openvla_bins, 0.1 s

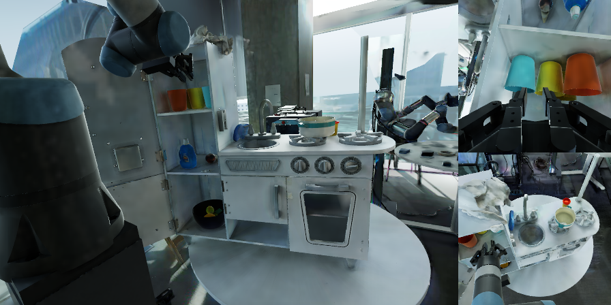R -149 -263 777, 34 30 89, -94 11 32, 22. Camera 646, -10 -96 -24

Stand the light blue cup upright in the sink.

130 127 132 128 127 127 65
